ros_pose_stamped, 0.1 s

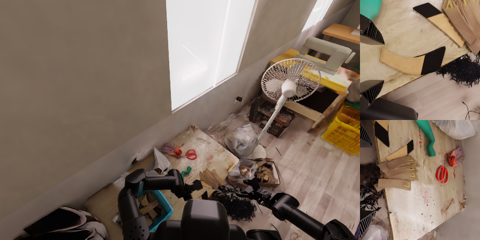R 410 -295 234, 57 47 -67, 64 -77 0, 88. L 350 19 99, 10 -28 -96, -93 -36 1, 56. Camera -62 69 1410, 66 4 -75, 6 -100 0
right_pose: {position: {x: 0.4102, y: -0.2953, z: 0.2341}, orientation: {x: -0.861, y: -0.310, z: -0.380, w: 0.137}}
right_gripper: {position: 0.0883}
left_pose: {position: {x: 0.3497, y: 0.0192, z: 0.0986}, orientation: {x: 0.817, y: -0.557, z: 0.121, w: 0.087}}
left_gripper: {position: 0.0557}

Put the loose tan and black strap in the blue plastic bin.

right_pose: {position: {x: 0.4103, y: -0.2954, z: 0.2341}, orientation: {x: -0.861, y: -0.310, z: -0.380, w: 0.137}}
right_gripper: {position: 0.0876}
left_pose: {position: {x: 0.3499, y: 0.0060, z: 0.0888}, orientation: {x: 0.811, y: -0.563, z: 0.127, w: 0.095}}
left_gripper: {position: 0.0565}
